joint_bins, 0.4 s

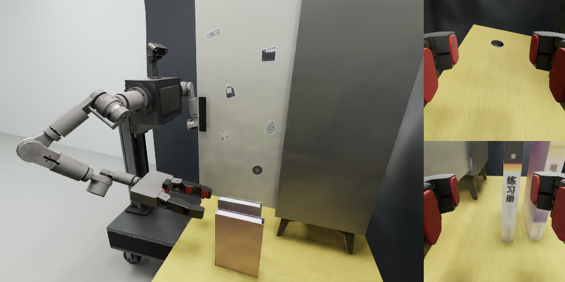R joints 54 -40 54 104 -103 -52 -42, 531 -465 183, 98 5 -18, 5 -100 -1, 106. L joints -94 -81 149 -108 53 67 -76, 765 249 191, 94 -4 -34, 0 -99 12, 106. Torso joints 578. Base. Head 0 34. Camera 757 -1132 707, -26 90 -34, 96 28 0

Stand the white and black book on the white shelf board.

138 112 127 131 144 132 100 255 128 128 128 128 128 128 128 255 128 128 128 128 128 128
